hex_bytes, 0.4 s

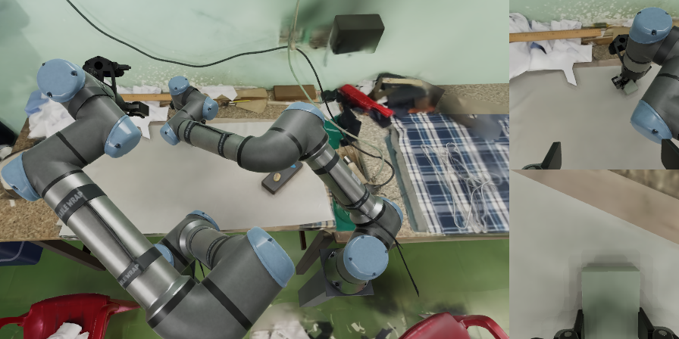R -264 1060 778, 0 100 0, 88 1 47, 48. L -353 641 544, -4 87 48, 100 3 3, 88. Camera 1078, 1 87 50, 100 -1 0

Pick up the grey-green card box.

79B8405757FF7D18B1E90800800800800800800000
